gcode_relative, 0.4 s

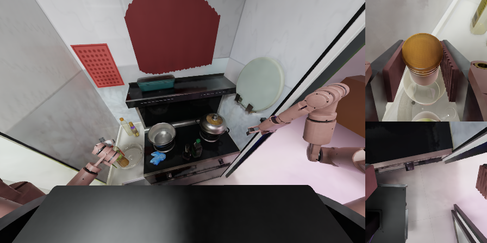R 436 -438 397, 30 0 -95, 4 -100 1, 81. L 463 554 242, 51 50 -71, 69 -72 -1, 29. Base. Camera 59 -1 903, 69 0 -72, 0 -100 0

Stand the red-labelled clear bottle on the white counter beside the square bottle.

T2 G91 G1 X-1.1 Y0.2 Z20.3 A-0.1 B0.3 C0.2 S0.0
